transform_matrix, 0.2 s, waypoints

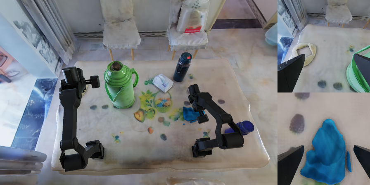R 245 -335 52, 8 -33 -94, -98 -20 -1, 86. L 352 354 286, 75 13 -65, 14 -99 -3, 86. Camera -105 45 976, 47 1 -88, -1 -100 -1
right matrix: 0.180 -0.981 0.079 0.245 -0.924 -0.196 -0.329 -0.335 0.338 -0.014 -0.941 0.052; gripper: 0.086
left matrix: 0.646 0.144 0.749 0.352 0.070 -0.989 0.130 0.354 0.760 -0.032 -0.649 0.286; gripper: 0.086

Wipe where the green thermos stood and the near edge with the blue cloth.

right matrix: 0.168 -0.983 0.070 0.245 -0.927 -0.182 -0.328 -0.337 0.335 -0.009 -0.942 0.020
left matrix: 0.647 0.146 0.749 0.352 0.071 -0.989 0.131 0.354 0.759 -0.032 -0.650 0.286
